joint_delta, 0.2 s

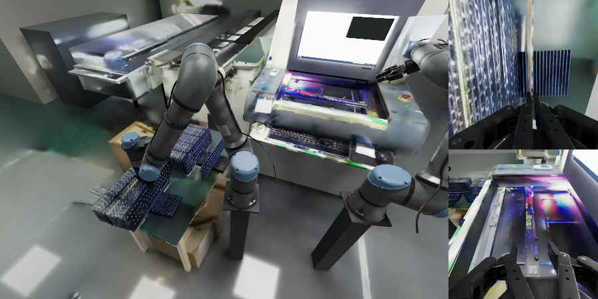R joints -112 -114 -71 -95 144 -103, 621 -435 545, 20 78 -59, 97 -25 0, 50. L joints 11 -112 -126 -34 92 110, 34 745 161, -2 -5 -100, -17 -98 5, 4. Camera -579 292 1007, 74 8 -67, 11 -99 0

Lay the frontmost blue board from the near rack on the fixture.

R500500500500500500499 L455540506395576588496
